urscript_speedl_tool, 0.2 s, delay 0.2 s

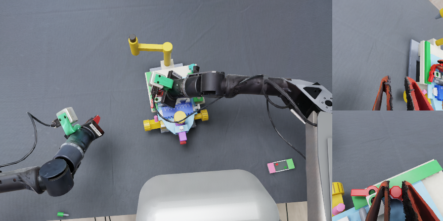R -30 902 309, -70 69 18, 24 -1 97, 12. L -211 838 197, 17 66 73, 82 -51 26, 19. Camera 1035, 0 97 26, 100 0 0

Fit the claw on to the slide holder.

speedl(in_tool([-0.007, 0.002, -0.007, 0.00, 0.00, 0.00]), a=5) # right
rq_move(233) # right
speedl(in_tool([0.000, 0.000, 0.000, 0.00, 0.00, 0.00]), a=5) # left
rq_move(210) # left
